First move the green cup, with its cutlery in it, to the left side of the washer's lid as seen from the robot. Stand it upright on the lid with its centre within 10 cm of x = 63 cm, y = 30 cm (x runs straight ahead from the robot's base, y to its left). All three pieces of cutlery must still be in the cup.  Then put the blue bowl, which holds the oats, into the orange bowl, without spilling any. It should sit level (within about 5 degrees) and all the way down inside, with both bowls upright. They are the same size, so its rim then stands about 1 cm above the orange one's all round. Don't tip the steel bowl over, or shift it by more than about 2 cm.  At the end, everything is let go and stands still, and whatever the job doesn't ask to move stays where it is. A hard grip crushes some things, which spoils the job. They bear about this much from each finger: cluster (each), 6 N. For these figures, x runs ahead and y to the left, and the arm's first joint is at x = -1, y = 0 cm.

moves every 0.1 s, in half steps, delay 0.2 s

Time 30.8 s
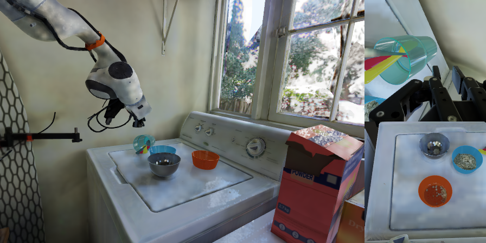C510 R450545466505559580505420559022e385457336

R506530461539504490500
R507522473533504491500
R505518487527504491500
R502516496521504492500
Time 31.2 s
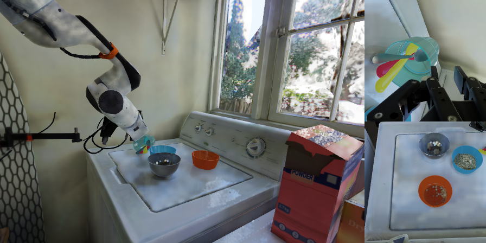C510 R450553461506542591505409542025e386457335

R504518500517504492500
R508520501516504494500
R510520503514504495500
R513522507512504495500
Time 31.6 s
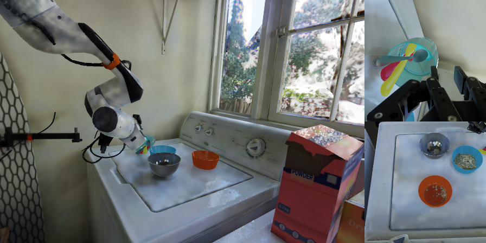C510 R449555460507532594504405532025e387457335

R515522509512504495500
R515518507510504495500
R515514505506506495500
R514508503504506496500
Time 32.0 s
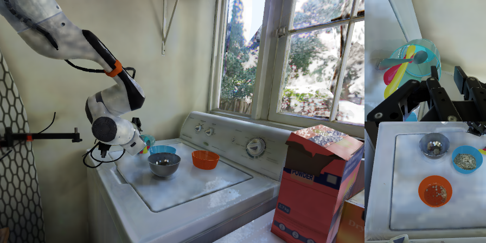C510 R448557461507527596504404527025e389458336

R512504503504506496500
R512502503504504496500
R512502503504504496500
R510504501
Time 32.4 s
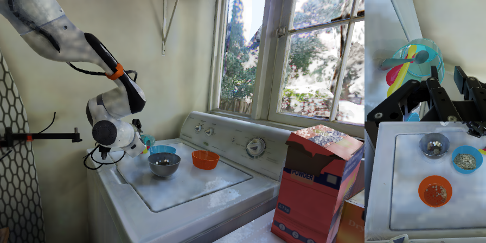C510 R449558461508526596504403526025e390458337

R506504501
R502504502
hold
hold
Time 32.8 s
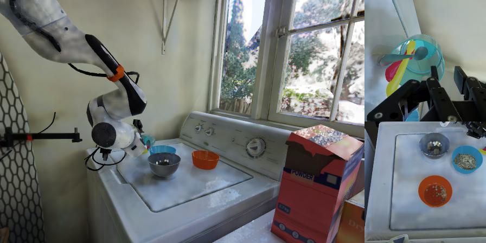C510 R450558461510525596503403525025e391459338

hold
hold
hold
hold
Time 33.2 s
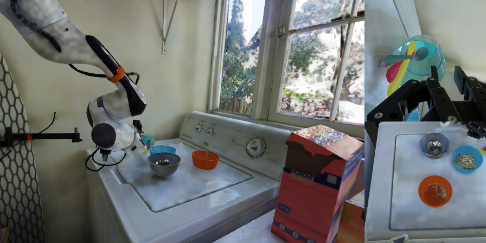C510 R450559461510525596502403524025e391459338

R504502516
R505504528
R505506528500502500500
R505510532
R505512530
R505512530
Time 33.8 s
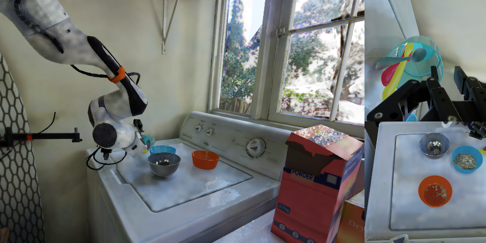C510 R450558463510523597503403523025e392459339

R505512528
R504512524
R502512522494502499500
R502514522494502499500
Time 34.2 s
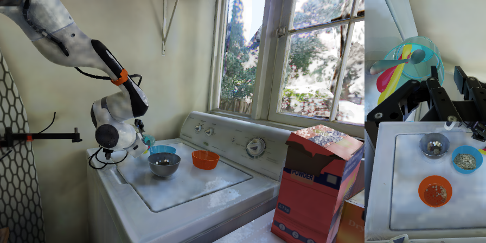C510 R451559467510522597503403522025e393460341

R502514520494502499500
R500512516494502501500
R501512512494502501500
R501510508494502499500
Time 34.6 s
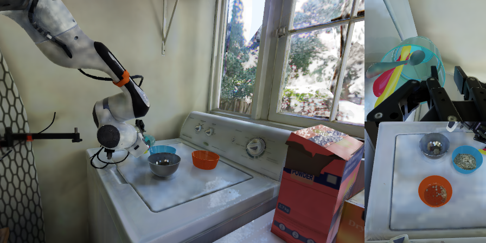C510 R451559469510522597503402522025e394461343

R501510506494502499500
R498508504494502499476
R498508504494500501476
R498506504494500501479
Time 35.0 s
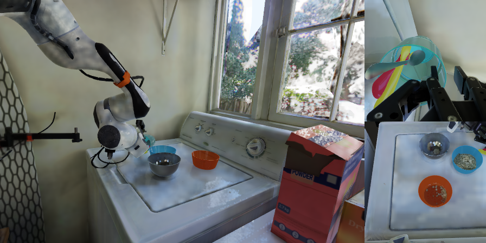C510 R451559470511522597503403522023e395462344

R500504502496500500487
hold
R502510496
R501510494
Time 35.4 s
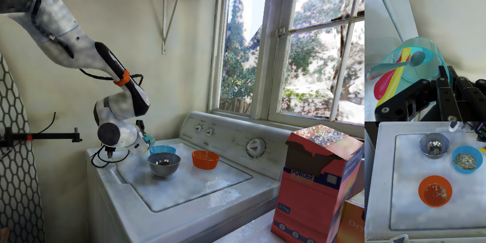C510 R451559471511524597502403524004e395462344

R501510494
R501510494
R501510494
R499510494
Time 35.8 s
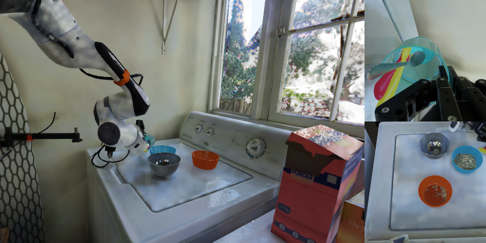C510 R451559471511524596502403524004e394462344

R499510494
R499510494
R500510496
R500510496
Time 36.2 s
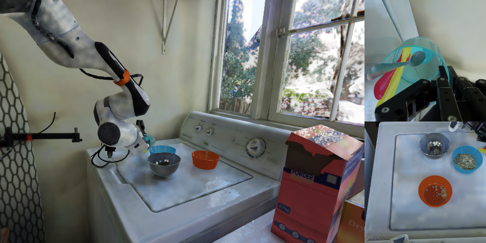C510 R451559471511524596503403524004e394462344

R500510496
R500510496
R498510496
R498508496
R498494496492500501497
R498478496486500501497
R498456498480498502497
R498436498474498501497
R494430499470496501497
R490428503470496501497
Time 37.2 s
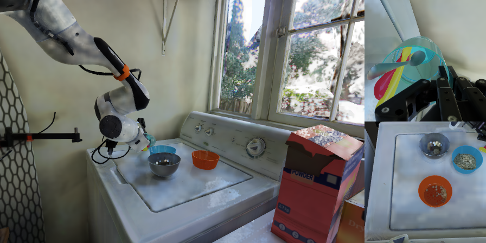C510 R452557471511531595504405530004e393461343

R487430511466492501497
R486434518464490502497
R486440520474492503497
R486442525472490503497
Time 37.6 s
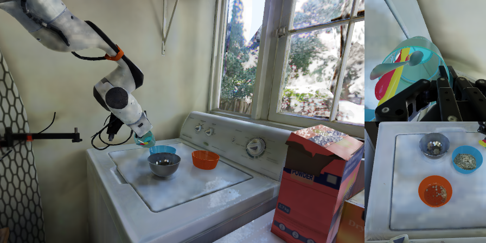C510 R453552470509549587504413549003e390459341

R486448525474488503497
R486456522474488501497
R486460523470484499497
R484466526466480497497
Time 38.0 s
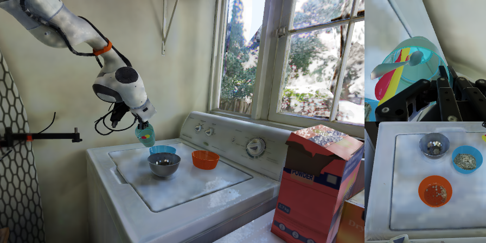C510 R454547472505563577502423563003e389459341

R487474529460474498497
R493478533457474496497
R497484534455472496497
R502488536453472497497
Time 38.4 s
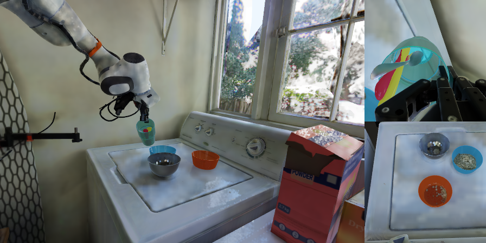C510 R453544476502576564492436576003e390460343

R504490538451472495497
R506492538451474495497
R508496537451474493497
R508500537451474493497
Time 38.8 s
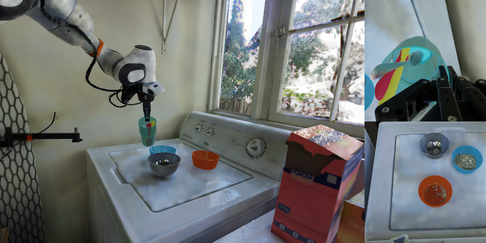C510 R453543479498589545479456587003e394464350

R510504535453476493497
R511504531457478494497
R513502527463482496497
R512496517476488498497
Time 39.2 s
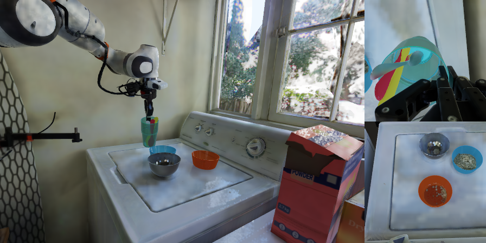C510 R454545484498597523466478591003e399473362

R509494513478490498497
R509492505478488498497
R506490503476486496497
R504488504478486496497
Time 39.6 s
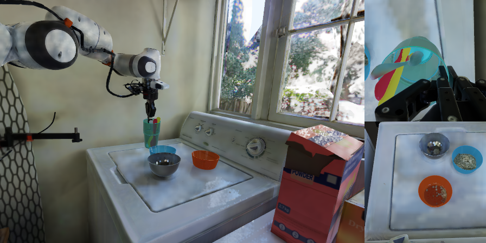C510 R455548487499599510460490591003e402484372

R504490504482488498497
R504488502488490499497
R506486495492492501497
R507482489494494501497
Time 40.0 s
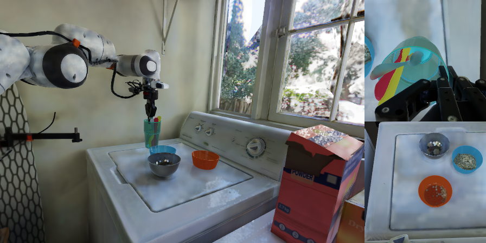C510 R455549489501600501456499590003e404494380

R504478483494494501497
R502476482494494501497
R500478480494494503497
R500482482496496502497
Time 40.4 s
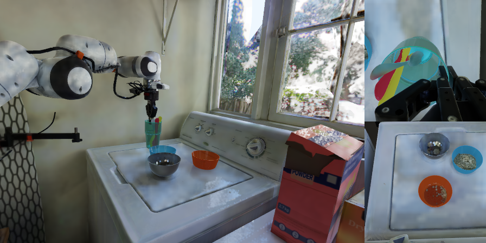C510 R456550491502600500456501590003e405501383

R501490488e502496498
R501498492
R499502494
R498504496
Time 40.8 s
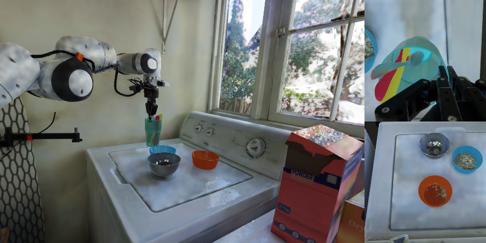C510 R456547489502600499454502589003e405502384

R498504498
hold
hold
hold
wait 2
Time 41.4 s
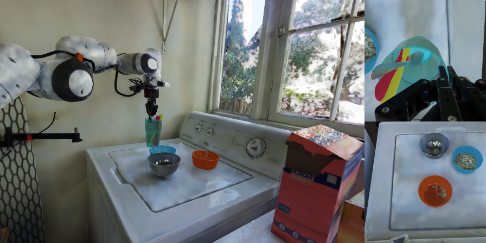C510 R456547488501600498454503589003e405502384

R496496502
R498494502
R498494502
R498494500
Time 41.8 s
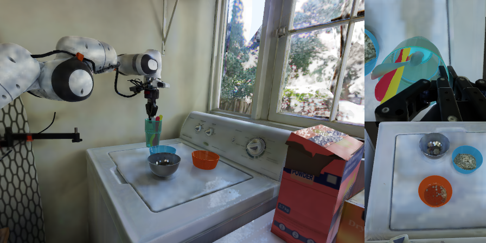C510 R456548488501600498454502589003e406502384

hold
hold
hold
hold
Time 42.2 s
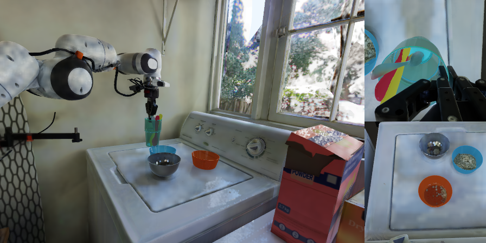C510 R456547488501600498454502589003e405501383

hold
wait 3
R502510502
R502518500
R502524500502500498497e492464483
